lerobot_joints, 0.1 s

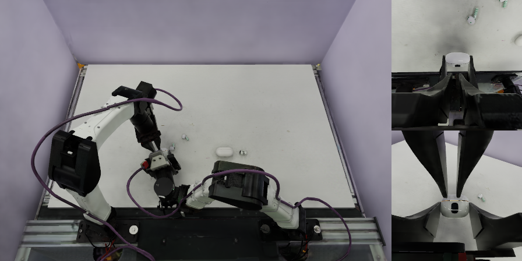R joints 78 129 62 62 64 -7, 250 135 81, 97 25 -4, 26 -95 18, 54. L joints -21 100 79 -68 11 -37, 259 149 120, -2 -19 -98, 27 -95 17, 13. Camera -169 6 949, 52 0 -86, -1 -100 -1
{"right_j1.pos": 77.8, "right_j2.pos": 129.5, "right_j3.pos": 62.4, "right_j4.pos": 61.8, "right_j5.pos": 63.5, "right_j6.pos": -6.5, "right_grip.pos": 62, "left_j1.pos": -21.4, "left_j2.pos": 99.5, "left_j3.pos": 79.4, "left_j4.pos": -67.6, "left_j5.pos": 11.0, "left_j6.pos": -37.2, "left_grip.pos": 15}

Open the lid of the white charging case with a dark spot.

{"right_j1.pos": 77.8, "right_j2.pos": 129.5, "right_j3.pos": 62.4, "right_j4.pos": 61.8, "right_j5.pos": 63.5, "right_j6.pos": -6.5, "right_grip.pos": 14, "left_j1.pos": -21.7, "left_j2.pos": 101.9, "left_j3.pos": 79.0, "left_j4.pos": -65.3, "left_j5.pos": 10.8, "left_j6.pos": -37.4, "left_grip.pos": 14}
